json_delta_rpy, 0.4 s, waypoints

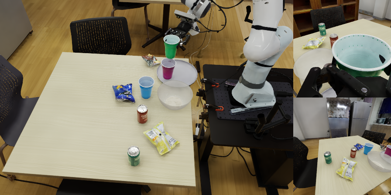R 417 -224 248, 50 81 -30, 85 -53 -4, 81. Camera 467 919 1077, 5 -66 -75, -100 -8 0

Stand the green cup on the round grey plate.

{"arm": {"position": {"x": -113.1, "y": 17.1, "z": -31.4}, "rotation": {"roll": -1.5, "pitch": -1.5, "yaw": -1.4}}}
